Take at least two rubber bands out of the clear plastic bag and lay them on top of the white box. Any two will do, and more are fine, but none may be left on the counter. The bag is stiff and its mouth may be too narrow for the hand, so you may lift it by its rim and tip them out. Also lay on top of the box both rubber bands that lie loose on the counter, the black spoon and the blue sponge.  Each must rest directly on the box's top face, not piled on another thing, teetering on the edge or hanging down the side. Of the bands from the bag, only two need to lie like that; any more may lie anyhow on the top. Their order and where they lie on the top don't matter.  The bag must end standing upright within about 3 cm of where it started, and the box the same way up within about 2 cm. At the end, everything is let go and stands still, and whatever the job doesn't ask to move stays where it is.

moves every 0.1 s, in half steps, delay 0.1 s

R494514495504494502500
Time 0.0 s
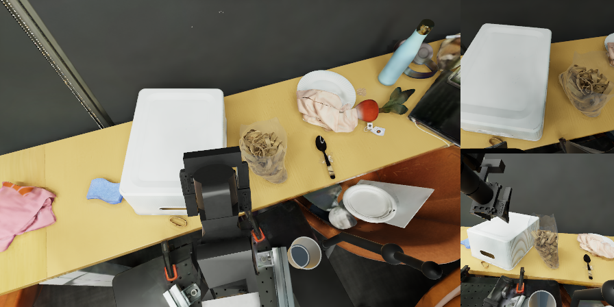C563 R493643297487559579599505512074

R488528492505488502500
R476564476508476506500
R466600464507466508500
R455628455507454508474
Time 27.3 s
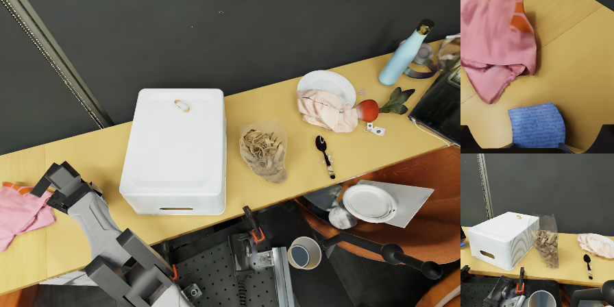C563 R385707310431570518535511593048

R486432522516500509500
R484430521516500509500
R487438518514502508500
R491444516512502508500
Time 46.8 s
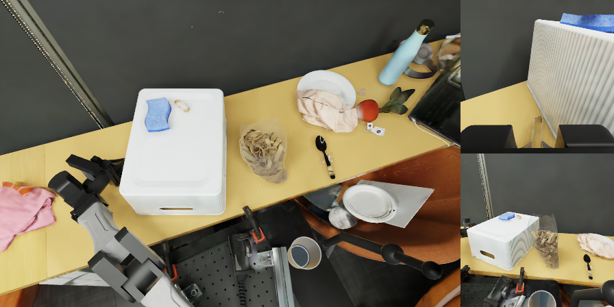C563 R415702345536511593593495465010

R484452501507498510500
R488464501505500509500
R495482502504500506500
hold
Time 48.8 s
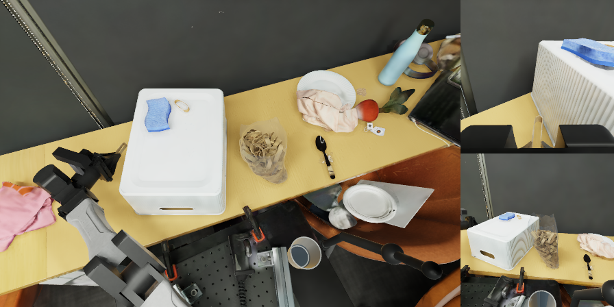C563 R412687344531513594595497469010

R491298511500474513500
R518316513498474510500
R543338516495474506500
R581366526491478505500
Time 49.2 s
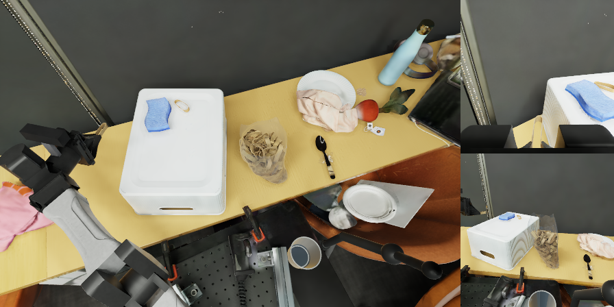C563 R410659344520516597598502480010

R606388529489480504500
R624422528485482500500
R629450526481482498500
R627490525478480496500
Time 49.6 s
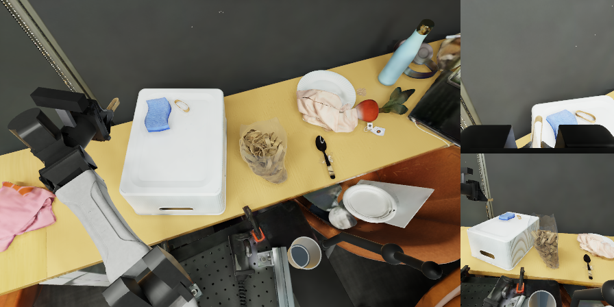C563 R428639349514520597599506485010

R625520524475478497500
R617552523473478496500
R607572521472478498500
R581580515475478497500
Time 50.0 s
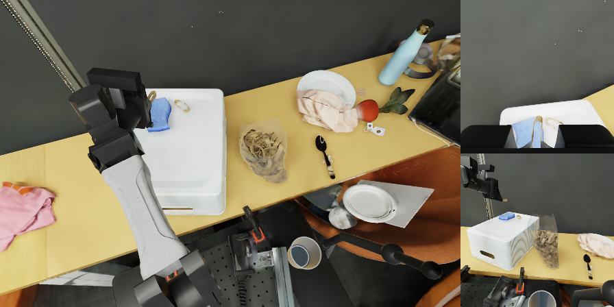C563 R452640354510530595599506488010

R559578510478478499500
R540564503485480500500
R529548498488482501500
R516536494487486499500
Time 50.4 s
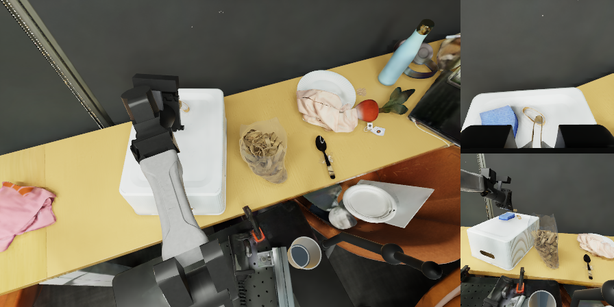C563 R464654357505541591600505492010

R506530492486490496500
R505530494486492496500
R505532498486494496500
R505530502489494495500
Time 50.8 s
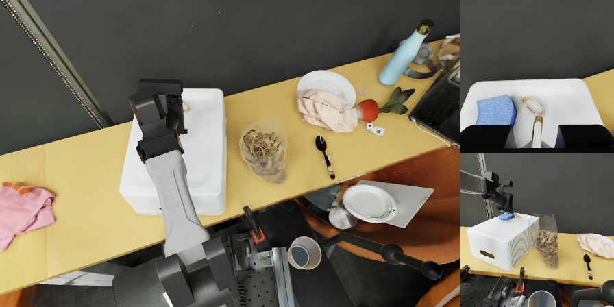C563 R464658356502546589600505495010

R506530505491496496500
R506532505491496496500
R506534505491496496500
R506532507491496496500
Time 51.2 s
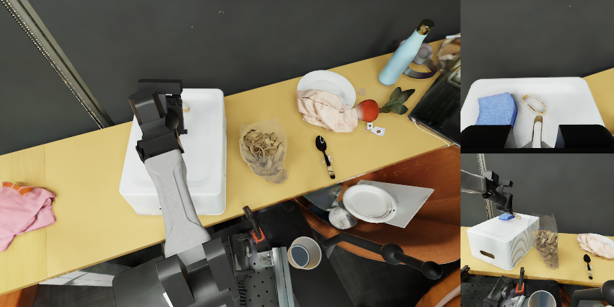C563 R464658355502547588600504496010

R507532508491498496500
R507532508493498497500
R507532508493498497500
R506528505493498497500
